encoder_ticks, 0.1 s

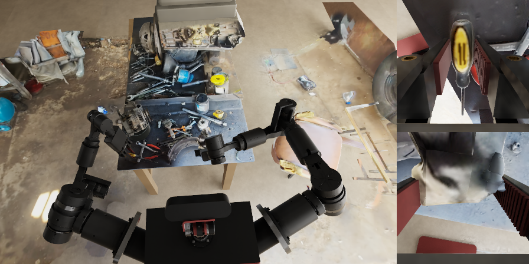R joints -18 77 27 -110 38 106 93, 402 -59 118, 56 8 -83, 17 -99 2, 68. L joints 49 81 -92 -95 -42 125 -114, 423 352 62, -7 -20 -98, 94 -33 0, 24. Camera -162 -6 1271, 50 -1 -87, -7 -100 -2
1839,2920,2350,801,2481,3256,3104,68,2608,2972,997,965,1576,3466,750,24

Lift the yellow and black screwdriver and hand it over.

1859,3064,2313,916,2390,3288,3150,66,2608,2972,997,965,1576,3466,750,0
